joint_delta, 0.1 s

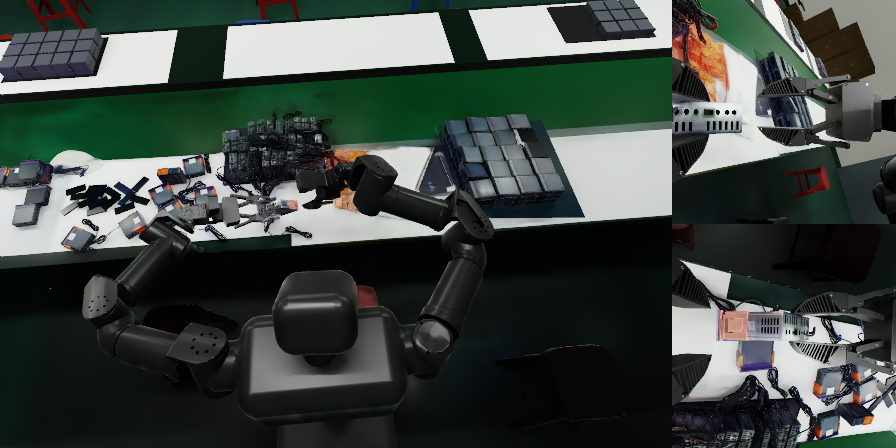R joints 95 -144 -111 -111 -27 54 55, 497 29 238, 20 58 -79, 94 13 33, 38. L joints -68 69 -80 -95 55 -19 -47, 483 141 221, 18 -95 -23, -94 -10 -33, 28. Camera -140 -38 1232, 48 -2 -88, -8 -100 -2

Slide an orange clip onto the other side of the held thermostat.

R500509516501519469506501 L505533497463474490524489
